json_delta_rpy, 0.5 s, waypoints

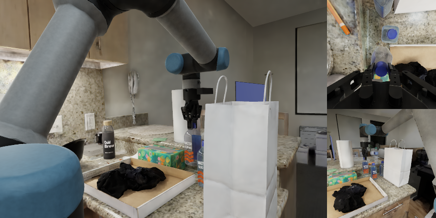R 666 202 236, -1 0 -100, -100 0 1, 29. Camera -61 -257 364, 76 65 -6, 65 -76 -3

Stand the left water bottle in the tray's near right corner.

{"arm": {"position": {"x": -186.1, "y": 21.6, "z": 20.8}, "rotation": {"roll": 0.0, "pitch": -0.1, "yaw": 0.0}, "grip": 0.11}}
